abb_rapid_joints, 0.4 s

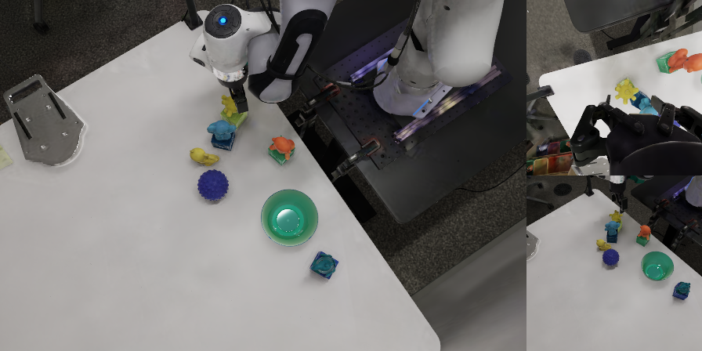R joints -36 15 2 -149 -3 164 -14, 362 -235 155, -1 0 -100, 27 96 0, 88. Camera 548 164 1212, -11 -16 -98, -83 56 0
MoveAbsJ [-35.6,15.5,2.1,-149.0,-2.8,163.7,-14.4], vmax, fine, tool0;
g_MoveTo 87.6;

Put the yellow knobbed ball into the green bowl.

MoveAbsJ [-33.9,26.3,0.6,-146.2,-3.8,172.0,-13.2], vmax, fine, tool0;
g_MoveTo 87.8;
